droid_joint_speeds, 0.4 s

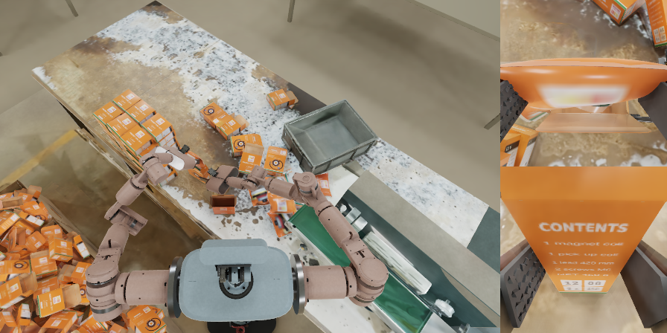R joints -20 110 -21 -34 85 11 7, 571 168 61, 47 69 -56, 83 -56 0, 46. L joints -134 -79 133 -107 -31 94 -21, 593 217 203, 50 -33 -80, -56 -83 0, 78. Camera -104 -18 1376, 48 -3 -88, -3 -100 2

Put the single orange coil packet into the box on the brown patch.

[0.00, 0.00, 0.00, 0.00, 0.00, 0.00, 0.00, 0.45, 0.06, -0.10, 0.08, -0.10, 0.13, 0.09, -0.11, 0.11]
